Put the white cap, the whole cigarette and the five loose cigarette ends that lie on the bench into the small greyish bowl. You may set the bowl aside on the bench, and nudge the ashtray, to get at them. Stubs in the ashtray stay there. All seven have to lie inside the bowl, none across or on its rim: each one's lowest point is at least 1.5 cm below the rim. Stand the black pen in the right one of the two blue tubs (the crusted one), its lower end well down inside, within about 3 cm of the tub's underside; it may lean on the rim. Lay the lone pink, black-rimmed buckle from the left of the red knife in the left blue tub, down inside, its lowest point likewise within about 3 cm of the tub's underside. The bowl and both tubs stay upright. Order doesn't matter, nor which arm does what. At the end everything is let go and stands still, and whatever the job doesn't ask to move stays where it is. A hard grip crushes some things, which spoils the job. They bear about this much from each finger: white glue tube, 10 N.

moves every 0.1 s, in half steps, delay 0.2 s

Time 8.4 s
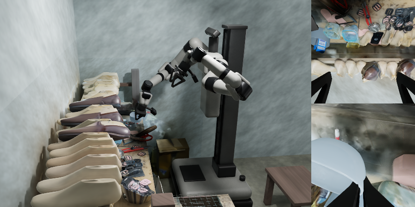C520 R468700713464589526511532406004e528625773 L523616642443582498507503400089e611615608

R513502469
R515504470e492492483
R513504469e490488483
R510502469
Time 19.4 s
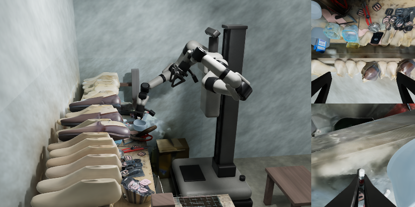C520 R470714729483598493487491401006e537629786 L523616642443582498507503400089e611615608

R504426480508508485500
R507416453508508485500
R514422429506508485500
R520432414504506484500
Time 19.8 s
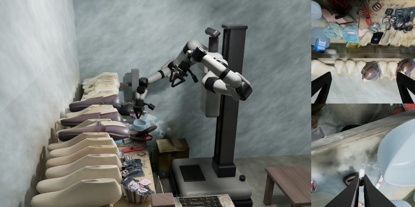C520 R471702728492600498480496402006e535624787 L523616642443582498507503400089e611615608

R518464444501502490500
R510488479
R506502505
R505504507
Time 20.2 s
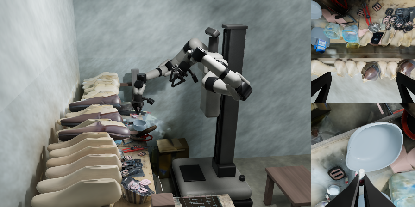C520 R472691714499600498476498403006e530622781 L523616642443582498507503400089e611615608

R505504507
R505504507
R504502504
hold
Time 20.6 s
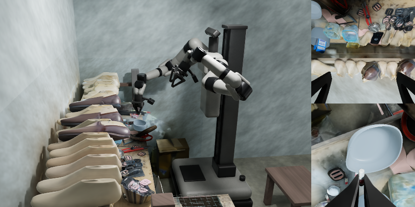C520 R473691714499600499477498403006e530622781 L523616642443582498507503400089e611615608

hold
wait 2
R503506490
R506512481
R509514477
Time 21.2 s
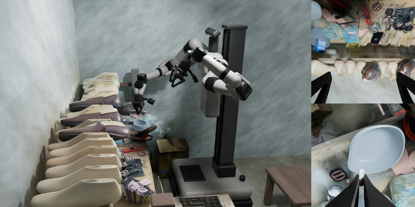C520 R473691715500600499476499403006e530622781 L523616642443582498507503400089e611615608

R506522479e492496485
R504528486e492494485
R497524488
R494520483
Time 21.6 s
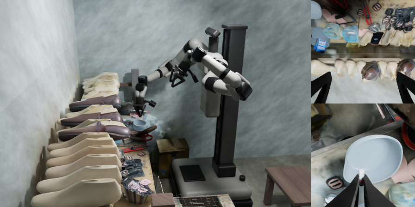C520 R476696712502600501476501403006e530622780 L523616642443582498507503400089e611615608

R494520483
R497526488
R499528490
R501530490
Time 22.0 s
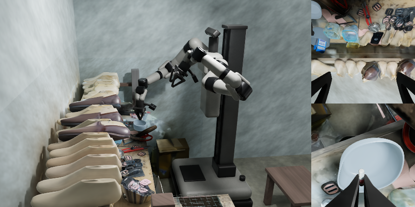C520 R476699711501600501476501403006e529623778 L523616642443582498507503400089e611615608

R501530488
R501530490
R501530490
R501522492
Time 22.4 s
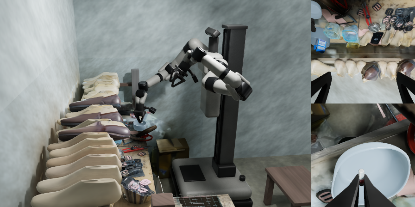C520 R476705710501600501475501403006e529626775 L523616642443582498507503400089e611615608

R501516492
R499514492
R499512492
R499508494
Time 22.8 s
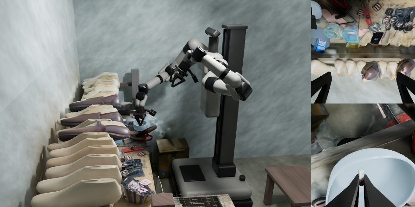C520 R476710710501600501475501403006e530628774 L523616642443582498507503400089e611615608

R497504494498498502514
R497502494498498502509
R499500494
R497500494
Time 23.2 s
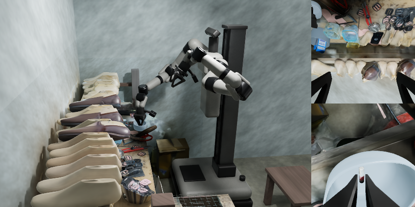C520 R476711710501600501475501403013e530629773 L523616642443582498507503400089e611615608

R497500494
R498500496
R498470500
R498440500
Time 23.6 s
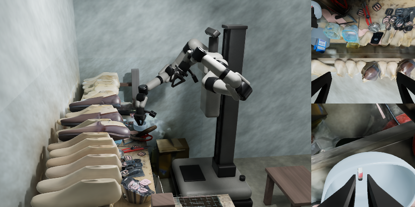C520 R476711709501600500476500403015e530629773 L523616642443582498507503400089e611615608

R481430510505512513508
R461440526509524523508
R457452539512524521505e499464526
R448454547512522519500e494462517
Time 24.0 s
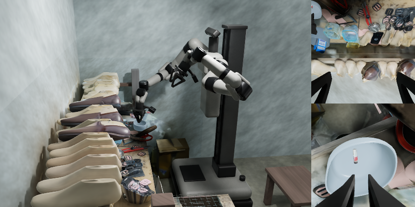C520 R473701708494600499470498404020e529625776 L523616642443582498507503400089e611615608

R460466530507512513500
R485482510504502504500
R498494502
R500496504
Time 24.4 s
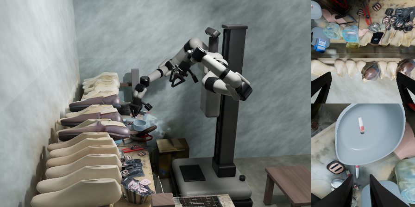C520 R466695714485599506460499408022e529620780 L523616642443582498507503400089e611615608

R500496504
R500498504
hold
hold
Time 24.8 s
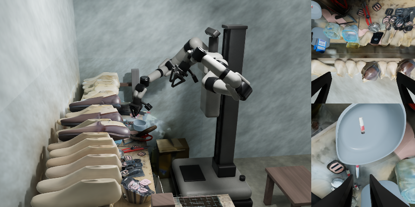C520 R466694714485599507460500408022e529620780 L523616642443582498507503400089e611615608

R488502503500500502500e500506496
R458516511498500504500e498520484
R437538527e497536472
R444562532e498546462
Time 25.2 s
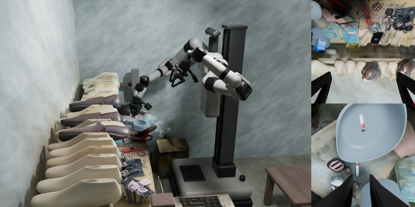C520 R465694715484599507461500408022e529620780 L523616642443582498507503400089e611615608

R471570525498500496500e500544464
R493554511e501530474
R500526498e502514486
R499506494
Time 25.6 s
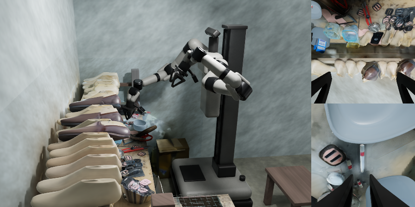C520 R454704723484598508460501409022e529628773 L523616642443582498507503400089e611615608

R497498494
R496500498
hold
hold
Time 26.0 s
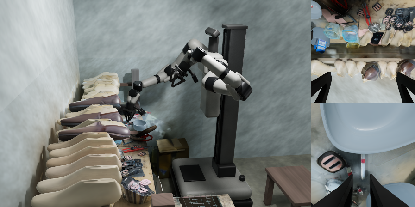C520 R454707723485599508460501408022e529629772 L523616642443582498507503400089e611615608

hold
hold
hold
R494510503
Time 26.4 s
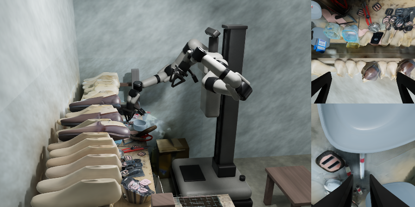C520 R454707723485599507460500408022e529629772 L523616642443582498507503400089e611615608

R487518505
R487520507
R490520499
R492520497
R496518498
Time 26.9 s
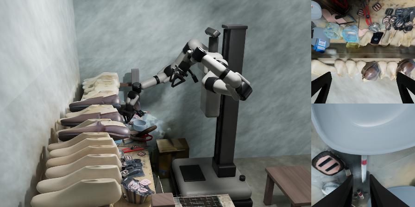C520 R452711724485599507460500409022e528630769 L523616642443582498507503400089e611615608

R498516498
R498512498
R500510498
R500506498500500498492
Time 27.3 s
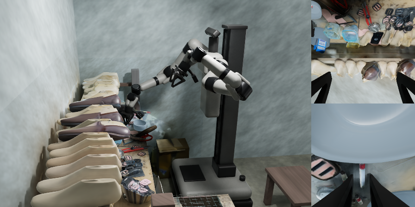C520 R451714724484598507460500408022e527630766 L523616642443582498507503400089e611615608

R500504500500500498492
R498504500
R500504500
R500504500500500500495
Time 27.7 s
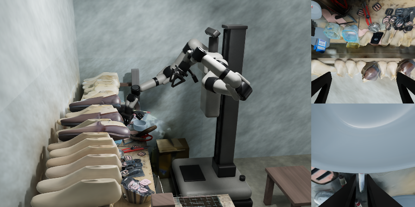C520 R451715724485599507460500408014e527630765 L523616642443582498507503400089e611615608

R500502500500502500495
R500502502
R500502504
hold
